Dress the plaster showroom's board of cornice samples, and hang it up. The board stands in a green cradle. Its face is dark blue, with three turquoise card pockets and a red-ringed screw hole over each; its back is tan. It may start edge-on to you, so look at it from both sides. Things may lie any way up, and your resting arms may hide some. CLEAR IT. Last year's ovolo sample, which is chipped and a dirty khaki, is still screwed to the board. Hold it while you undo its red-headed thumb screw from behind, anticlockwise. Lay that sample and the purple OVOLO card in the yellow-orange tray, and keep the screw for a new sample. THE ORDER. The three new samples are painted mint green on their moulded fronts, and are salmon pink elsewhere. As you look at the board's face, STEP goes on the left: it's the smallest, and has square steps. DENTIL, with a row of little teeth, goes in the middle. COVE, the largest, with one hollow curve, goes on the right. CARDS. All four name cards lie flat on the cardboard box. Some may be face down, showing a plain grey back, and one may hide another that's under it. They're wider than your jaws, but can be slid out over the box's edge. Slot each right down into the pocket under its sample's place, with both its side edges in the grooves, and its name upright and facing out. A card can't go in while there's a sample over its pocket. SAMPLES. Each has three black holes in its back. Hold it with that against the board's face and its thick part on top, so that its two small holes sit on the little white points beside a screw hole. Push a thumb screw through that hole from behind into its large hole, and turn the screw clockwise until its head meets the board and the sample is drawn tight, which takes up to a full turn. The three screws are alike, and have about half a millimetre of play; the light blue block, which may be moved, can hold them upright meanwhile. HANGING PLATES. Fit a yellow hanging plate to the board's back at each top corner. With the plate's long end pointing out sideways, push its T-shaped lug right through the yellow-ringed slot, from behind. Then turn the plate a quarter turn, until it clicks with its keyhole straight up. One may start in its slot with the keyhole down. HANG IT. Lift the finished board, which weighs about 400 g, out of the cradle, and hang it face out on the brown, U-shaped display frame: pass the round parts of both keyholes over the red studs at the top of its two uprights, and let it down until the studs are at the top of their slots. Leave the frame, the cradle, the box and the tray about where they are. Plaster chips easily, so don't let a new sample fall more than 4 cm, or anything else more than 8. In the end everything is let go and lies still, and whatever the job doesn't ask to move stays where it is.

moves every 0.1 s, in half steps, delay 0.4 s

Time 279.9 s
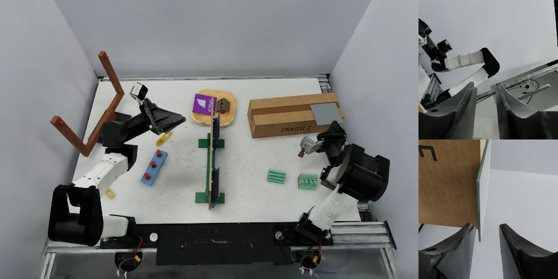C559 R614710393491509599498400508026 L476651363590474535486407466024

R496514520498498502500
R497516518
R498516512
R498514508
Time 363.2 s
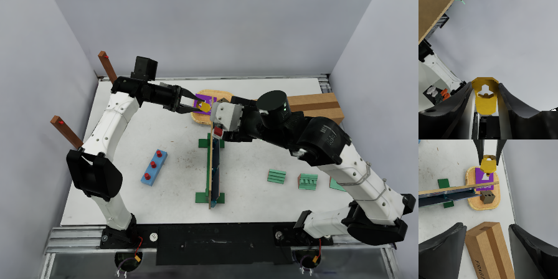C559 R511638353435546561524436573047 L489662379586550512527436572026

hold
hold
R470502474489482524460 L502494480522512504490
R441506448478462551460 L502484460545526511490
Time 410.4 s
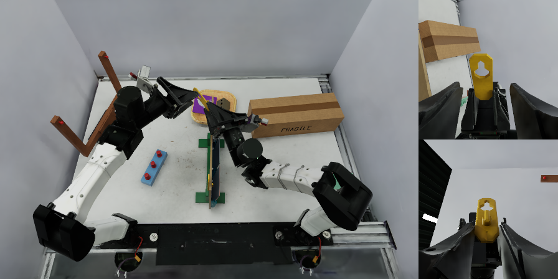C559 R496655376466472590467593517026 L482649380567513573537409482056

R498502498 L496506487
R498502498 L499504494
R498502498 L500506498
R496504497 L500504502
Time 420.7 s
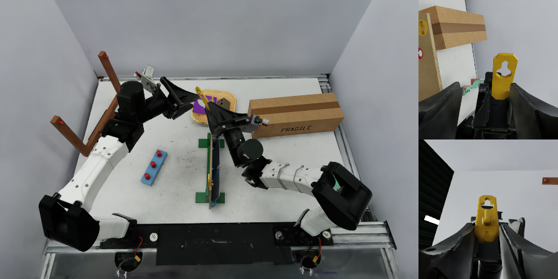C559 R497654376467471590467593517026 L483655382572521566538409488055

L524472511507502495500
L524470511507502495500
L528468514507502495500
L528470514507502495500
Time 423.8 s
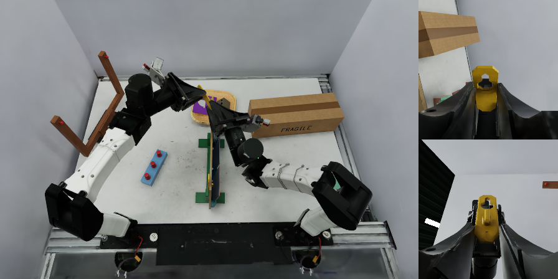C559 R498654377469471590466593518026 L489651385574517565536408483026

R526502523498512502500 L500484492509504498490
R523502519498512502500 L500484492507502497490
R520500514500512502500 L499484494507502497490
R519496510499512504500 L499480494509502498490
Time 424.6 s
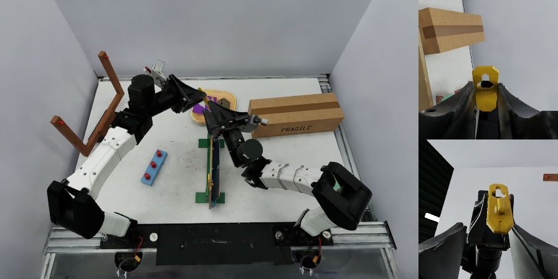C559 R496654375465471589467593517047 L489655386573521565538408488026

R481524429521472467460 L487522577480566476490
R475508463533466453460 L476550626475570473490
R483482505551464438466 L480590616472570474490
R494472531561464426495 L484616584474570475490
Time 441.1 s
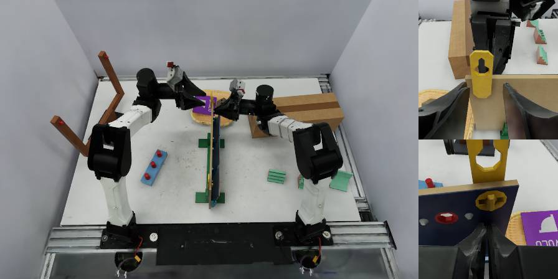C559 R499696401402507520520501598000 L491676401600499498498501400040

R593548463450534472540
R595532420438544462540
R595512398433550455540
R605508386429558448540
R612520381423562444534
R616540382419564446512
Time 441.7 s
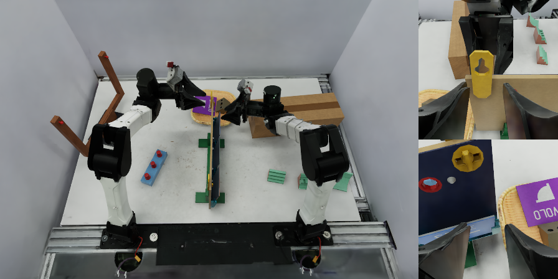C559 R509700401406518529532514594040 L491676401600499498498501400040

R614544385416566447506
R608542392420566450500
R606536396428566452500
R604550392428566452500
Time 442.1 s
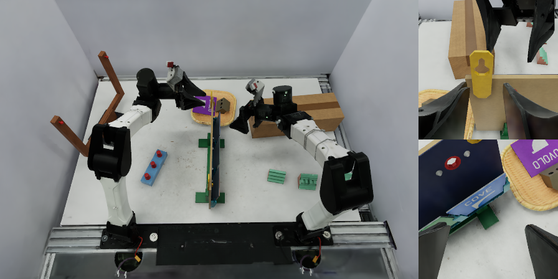C559 R522694389422544544558526577086 L491676401600499498498501400040

R603566387428566452500
R603576387428568452500
R603580389430566452500
R597590397431562454500
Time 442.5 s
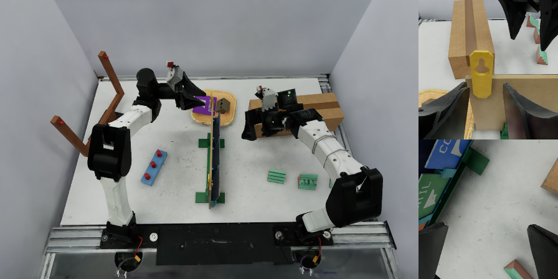C559 R535699377449574544584531544089 L491676401600499498498501400040

R594602402431558456500
R581606406438548464500
R570596410445538469500
R548562428463524479500
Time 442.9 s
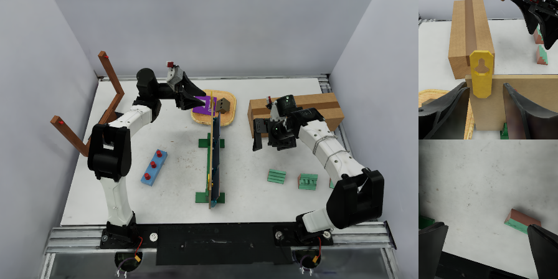C559 R547707365477593530597521509089 L491676401600499498498501400040

R533534447474514485500
R524518460483508491500
R521514465485506493500
R521514463485506493500
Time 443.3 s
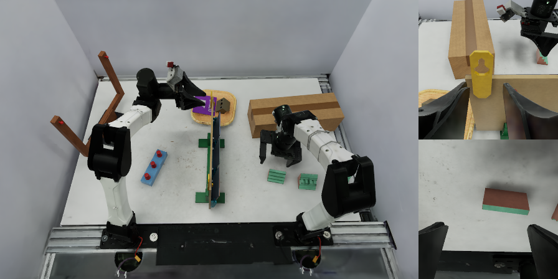C559 R556720356495599509599506485089 L491676401600499498498501400040

R519514463485504493500
R517512465485504493500
R511508474489502496500
R507502485494502497500
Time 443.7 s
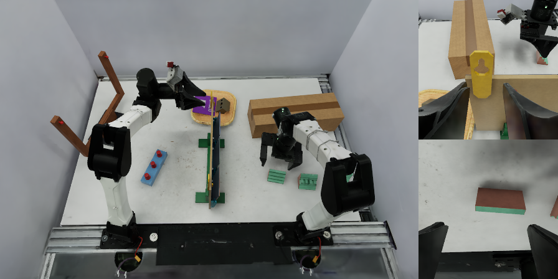C559 R557722355497600507598504482089 L491676401600499498498501400040

R503502493
hold
hold
hold
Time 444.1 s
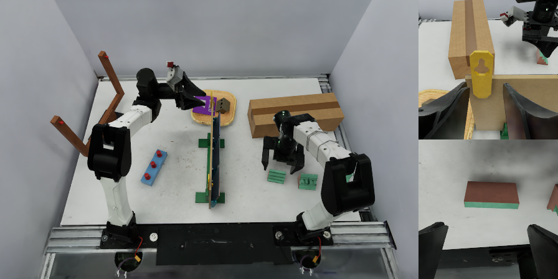C559 R559724352500600501598500480089 L491676401600499498498501400040

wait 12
R498520508504500503500
R498538510
R498550512506500503500
R497538516506500503500
R497536518
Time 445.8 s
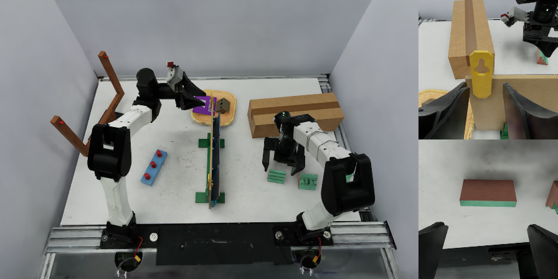C559 R560724351501600500598499480089 L491676401600499498498501400040

R495534515
R496536511
R497534504
R498530502
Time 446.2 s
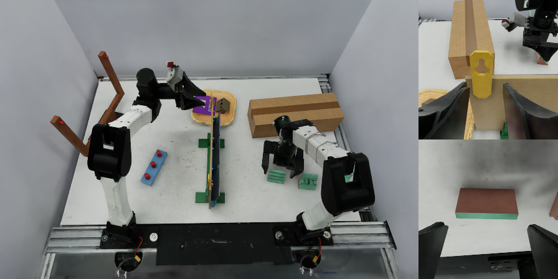C559 R560729350501600501598500480089 L491676401600499498498501400040

R498528498496500501500
R498526498
R498526498494500499500
R498522498
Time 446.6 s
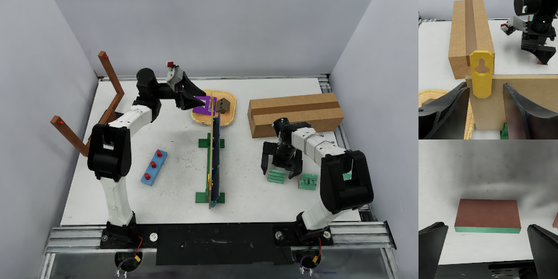C559 R560733351500600502598500479089 L491676401600499498498501400040

R498516500
R500512500
R500510500
R500510500
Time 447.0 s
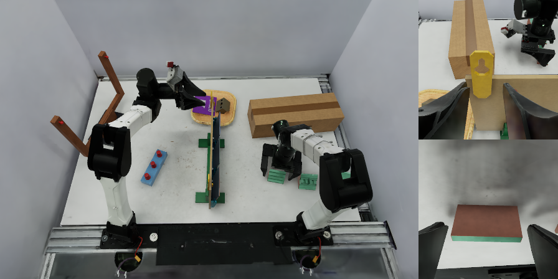C559 R560736350501600502598500479089 L491676401600499498498501400040

R500510498
R500506500498500502460
R500502500500500502460
R500500500500498502460
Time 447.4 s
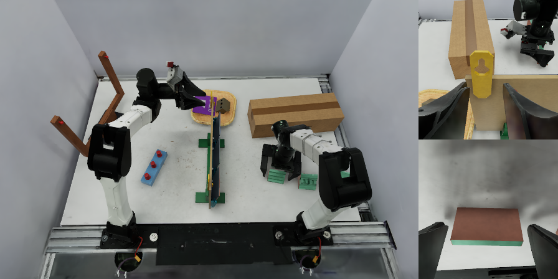C559 R560736350501600501598500479089 L491676401600499498498501400040

R500498500500498500460
R500498500500498500460
R500498500500498500460
hold
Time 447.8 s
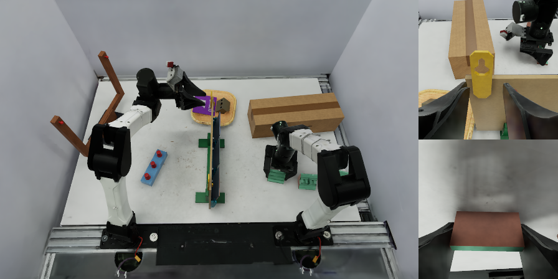C559 R560738351501600501598499479064 L491676401600499498498501400040

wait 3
R500468500 L479518512493492503500
R500440500 L459534525489484506500
R500440500 L461542545488466520500
R496446509 L466544563488450532500
R496464509 L467538553495444556500
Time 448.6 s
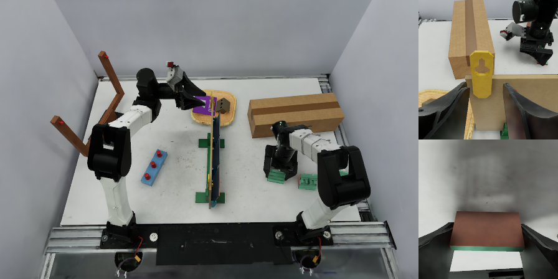C559 R560737350501600501598499479064 L491676401600499498498501400040

R497476504 L464530538504446574500
R498478508 L448528504513460590500
R498478512 L440534474513474600500
R498480512506500503490 L424570451509492603500
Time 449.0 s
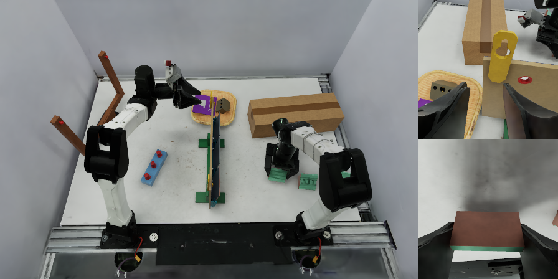C559 R560733350501600499598499479064 L486680408599507515515496401040

R498484512506500503490 L414602441503502602500
R497492506 L406638425493512599500
L406648419488520595500
L404644406482530592500
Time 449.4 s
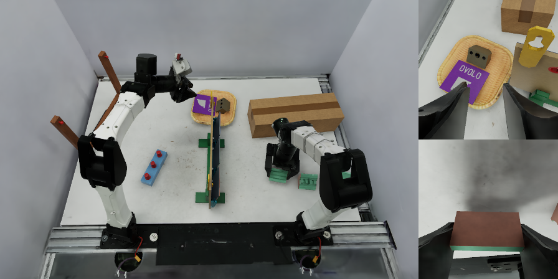C559 R560732349501600498598498479064 L481677412584539538535515408040

L403632400479538590500
L398614395477548587500
L395600388473554586500
L403584392473556578500
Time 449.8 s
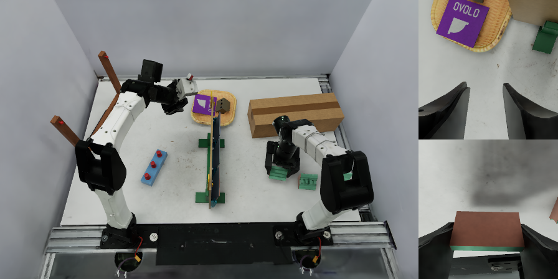C559 R560730350501600501598499480064 L468692402558573536522528407040

L412572396472556572500
L434570410473546554500
L450568421474536542500
L470552445479524524500
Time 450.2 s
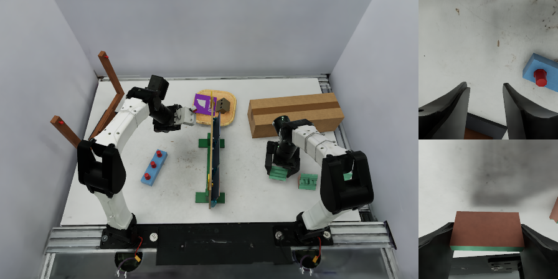C559 R560730350501600500598499480064 L454708388527594519493521403040

L484534466485514513500
L494520478489508506500
L499518482489506504500
L500518480489504502500
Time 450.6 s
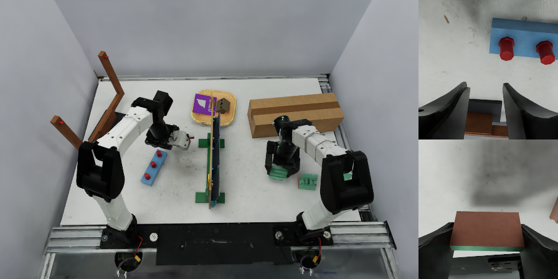C559 R560730350501600500598499480064 L444716377504600506470507405040

L502518480489504502500
L502518480489504502500
L501516484492502500500
L502512490494502501500
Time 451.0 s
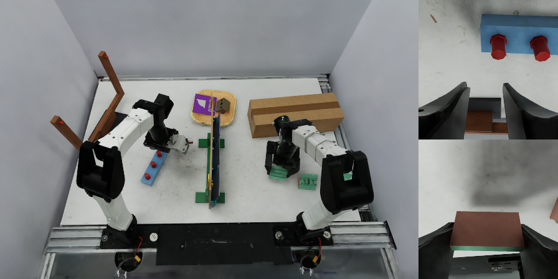C559 R560730350501600500598499480064 L443718376500600505466505406040

L501510494
L502506498
L502506498
L502506500
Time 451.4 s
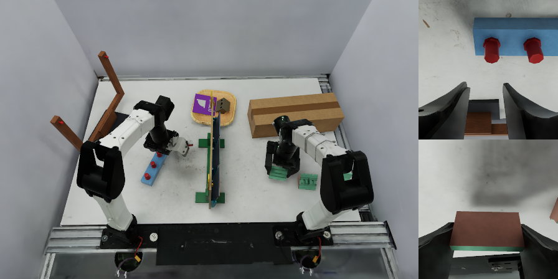C559 R560730350501600500598499480064 L443719374499600502465502406040

L502506498
L502506500
L502504500
hold
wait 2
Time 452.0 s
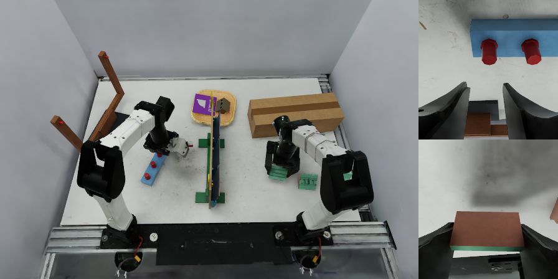C559 R560730351501600501598500480064 L443719373499600501464500407040

hold
L503508507502528498500
L506516511505554497500
L502524509507562497500
L502520511511556496500
L503516517513538494500
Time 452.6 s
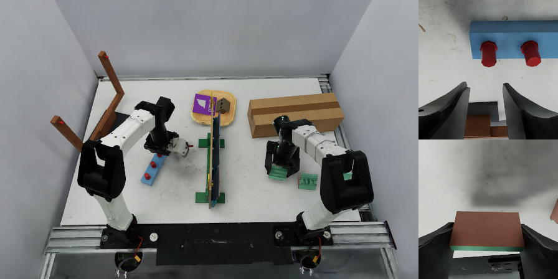C559 R560730351501600501598499480064 L443720373499600500464500407040

L504512523515522495500
L502516521513510496500
L500522512509504498500
L498514512509502498500
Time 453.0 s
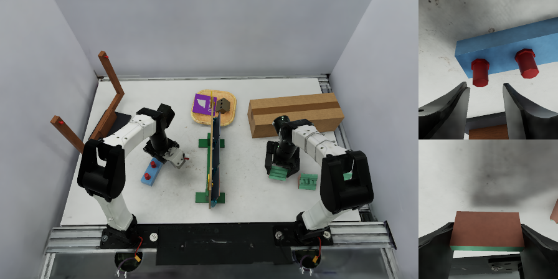C559 R560730351501600501598499480064 L443727370498600496442496419040

L497504514509500498500
L499498516509500498500
L499494514506498499500
L498494512
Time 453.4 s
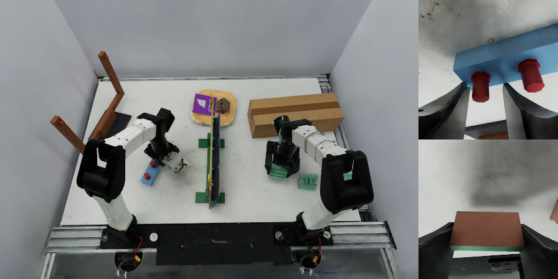C559 R560730351501600501598499480064 L443731370499600497436497423040

L496494511
L496494511504498499460
L498494510504500499460
L498494508504500499475
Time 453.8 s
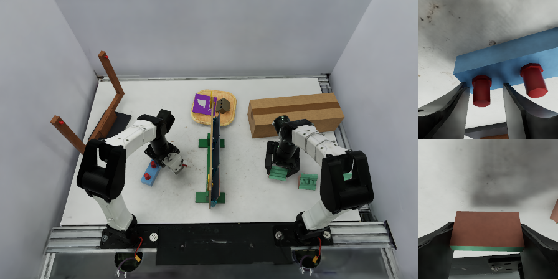C559 R560730351501600501598500480064 L443732370499600498435498424040

L499494506502500500481
L499496504502500500481
L499496504502500500481
L499496504
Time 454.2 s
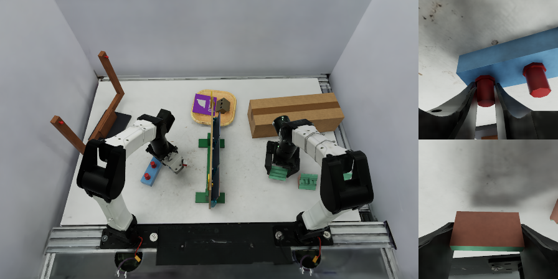C559 R560730351501600501598500480064 L443732371500600499435499424020

L499496504
L499496504
L499496504
L499496504
L499496504
L499496504
L499496504
L499496504
L499496504
L499496504
L499496504
L499496504
L499496504
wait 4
L500500498500500500514
L499500496500500500508
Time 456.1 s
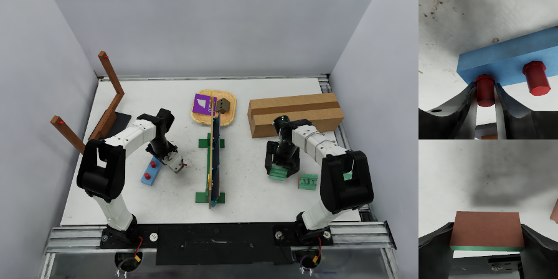C559 R560730351501600501598500480064 L443731371500600500435500424020

L498494500500500500507
L498490500
L498492498
L497496493
L497502485
L497504483
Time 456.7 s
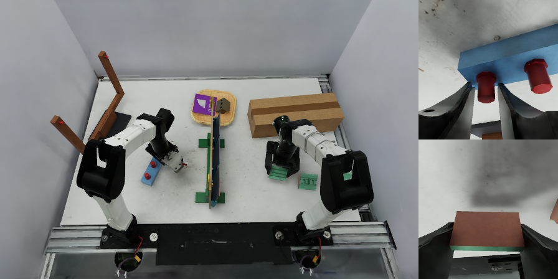C559 R560730351501600501598500480064 L443731372499600501435500424028

L497504483
L497504483
L497504483
L499504485
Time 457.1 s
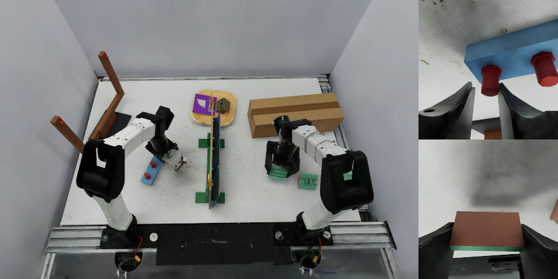C559 R560730351501600501598500480064 L443730374500600503435502424028

L498504489498500500472
L500504492498500500472
L501504494498500500483
L502506492498500500484
L500508492498500500484
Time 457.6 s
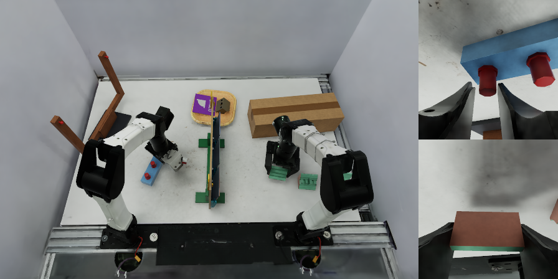C559 R560730351501600501598500480064 L443730373499600501435500424022

L501508494
L501506494
L501504496
L501504496
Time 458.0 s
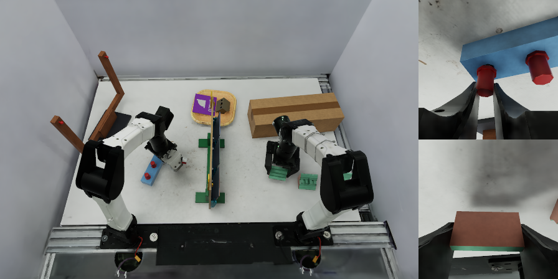C559 R560730351501600501598500480064 L443729373499600501435501424017

L501502496
L501502496
L501502496
L501502496
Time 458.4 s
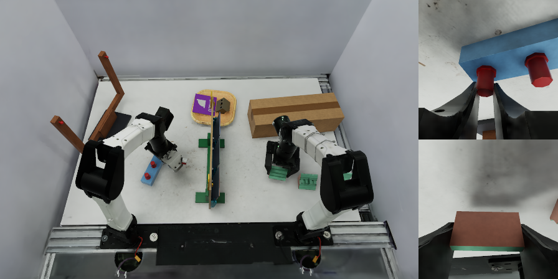C559 R560730351501600501598500480064 L443730373500600502435501424017

L501502496
L501502496
L501502496
L501502496
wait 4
R477488506515484515490 L498488491496498501490
R451476511531466528490 L495472485492498500490
R427456500553448545490 L495458485492500500490
R411438485565436553490 L496444489494500501490
R399428474573428557490 L508432510503494494490
R394424478576424559490 L517426526512490490490
R392426479576424559490 L536434533519472473490
R392426479578422560490 L552442538524458460490
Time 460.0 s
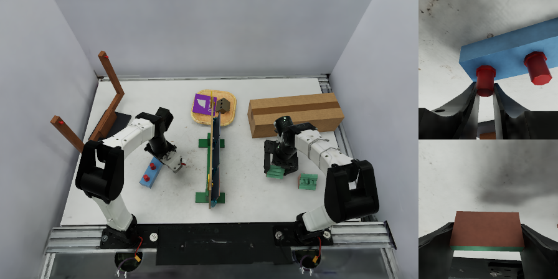C559 R555726351488598513599513492064 L442729370499600497435497424017

R390418481582422561490 L570438540525440442490
R388410478586420561490 L583432546530430428490
R390398477590420562490 L592422542524426415490
R391390475594420563490 L595416537520426408490
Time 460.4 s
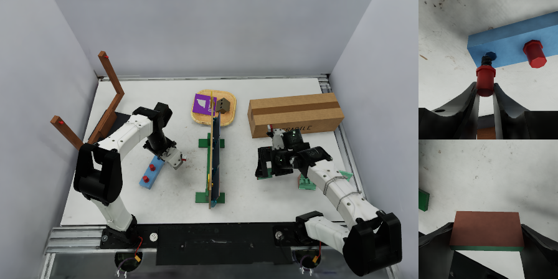C559 R543715346455581537589534532064 L445722369505600497439500420017

R396380470600422564490 L602398532513432401490
R399372462606422565490 L608384531508440394490
R408398462593430559490 L612364522503452387490
R416426461580438550490 L613348516503464380490
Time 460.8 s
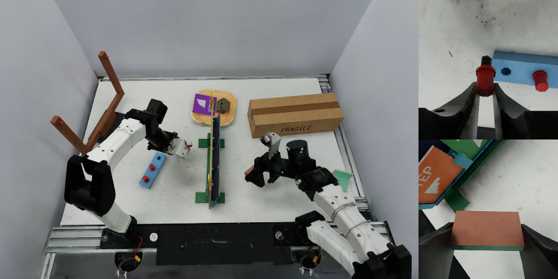C559 R530705342424550541562536570064 L454715370533594509469520407017

R418460462554448537490 L606360488494482381490
R418478458534456525490 L597372462488496382490
R444470465525470519490 L574402421478516392490
R470464476521484518490 L556418391472530401490
